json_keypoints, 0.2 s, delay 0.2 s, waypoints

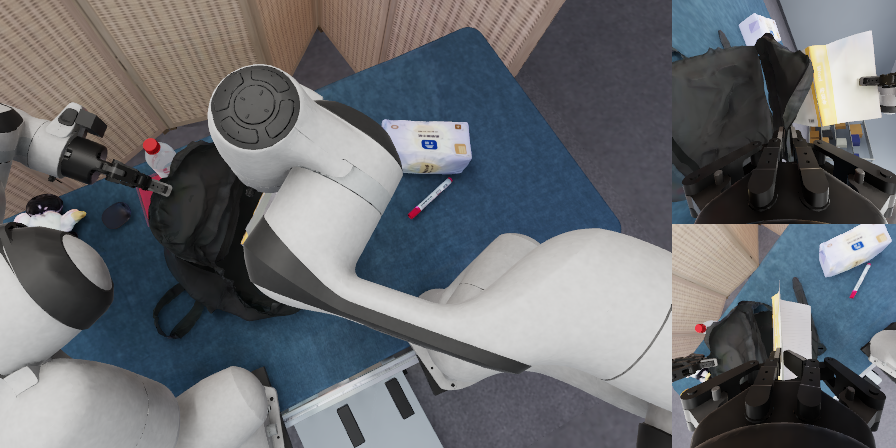R 296 -11 426, 24 0 -97, -70 -70 -17, 7. L 419 191 292, -57 -73 -37, -37 -16 91, 8. Camera 26 0 1036, 26 -11 -96, -38 -92 0
{"right": {"points": [267.1, -10.9, 542.5, 305.1, -1.5, 428.3, 286.3, -20.3, 423.7]}, "left": {"points": [487.7, 278.4, 336.5, 413.8, 188.2, 304.9, 424.1, 192.8, 279.7]}}

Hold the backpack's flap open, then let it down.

{"right": {"points": [245.9, -0.5, 536.1, 286.6, 8.8, 423.1, 272.6, -4.8, 418.7]}, "left": {"points": [488.6, 277.2, 338.6, 416.3, 188.0, 302.2, 424.1, 191.4, 284.0]}}
